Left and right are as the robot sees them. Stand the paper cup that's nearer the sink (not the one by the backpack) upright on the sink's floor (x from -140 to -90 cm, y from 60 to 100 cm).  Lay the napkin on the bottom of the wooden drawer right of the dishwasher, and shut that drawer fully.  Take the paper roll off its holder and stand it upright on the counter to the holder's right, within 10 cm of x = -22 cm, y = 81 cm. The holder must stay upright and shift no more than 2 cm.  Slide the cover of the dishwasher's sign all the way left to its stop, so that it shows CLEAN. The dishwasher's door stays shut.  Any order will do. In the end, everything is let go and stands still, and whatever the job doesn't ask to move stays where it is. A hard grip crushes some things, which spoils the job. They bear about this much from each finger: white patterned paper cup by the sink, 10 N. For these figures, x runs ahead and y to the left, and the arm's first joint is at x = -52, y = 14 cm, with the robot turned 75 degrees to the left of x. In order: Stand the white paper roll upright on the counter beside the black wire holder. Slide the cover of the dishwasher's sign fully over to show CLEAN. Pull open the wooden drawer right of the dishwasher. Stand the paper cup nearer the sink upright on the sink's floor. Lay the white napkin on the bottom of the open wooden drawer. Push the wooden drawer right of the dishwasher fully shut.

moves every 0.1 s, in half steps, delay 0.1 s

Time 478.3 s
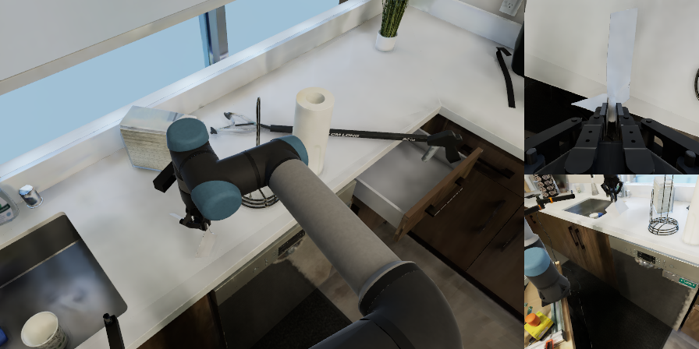C549 R469697382499600501551500586009

R627496501511522509491
R631496517511524511491
R638498540514526514491
R643500556516526516491
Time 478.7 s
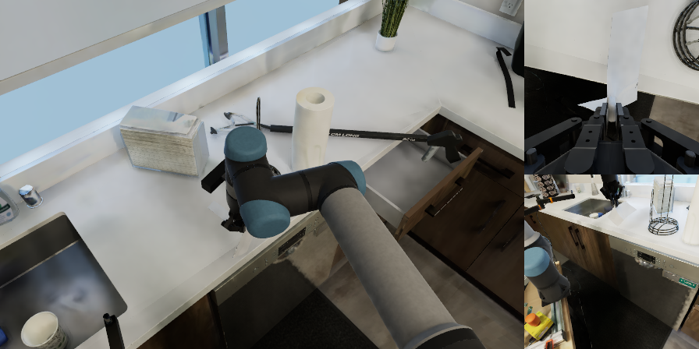C549 R493696385493599509563498577009

R646500567516528516491
R647500571516528516491
R647500571516528516491
R647500571518526516491
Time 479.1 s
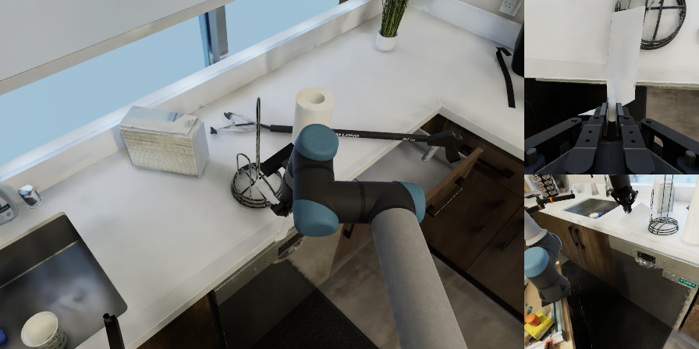C549 R520696397485596522576497565009

R647502573516526514491
R645506574514524514491
R643512576510522511491
R642512578509522509491
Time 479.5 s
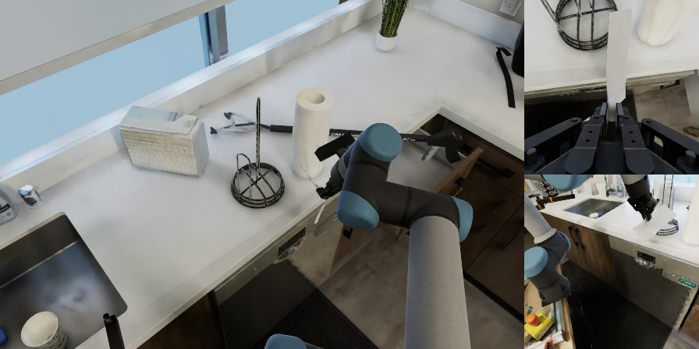C549 R547697411481592534586499551009

R640514582507520505491
R638518583507520505491
R636522585503516504491
R636524585502516502491
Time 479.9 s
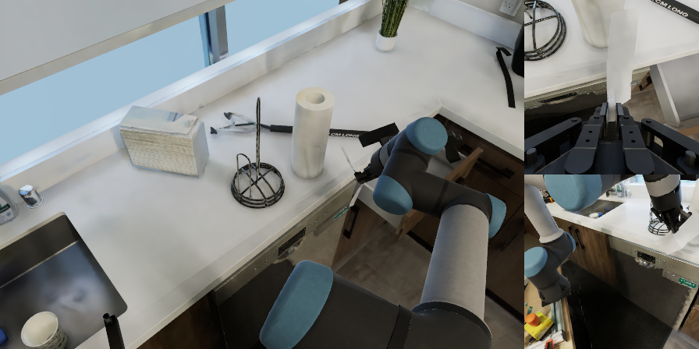C549 R572700425483590540592500540009

R634526585500516500491
R634526585500516500491
R635528587498516500491
R637528587500516500491
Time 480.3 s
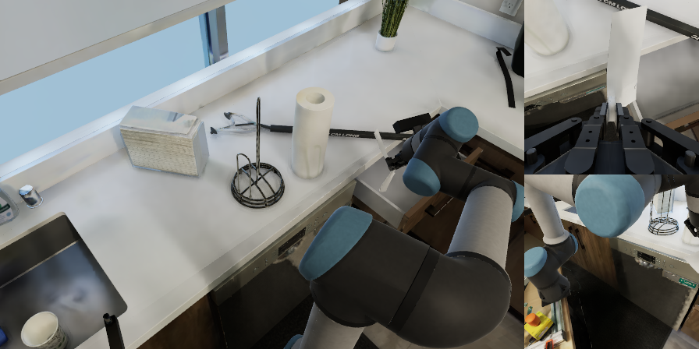C549 R597704441487590541595500531009

R634530585500516500491
R634530583500516500491
R619538575498514500491
R606546567498512500491
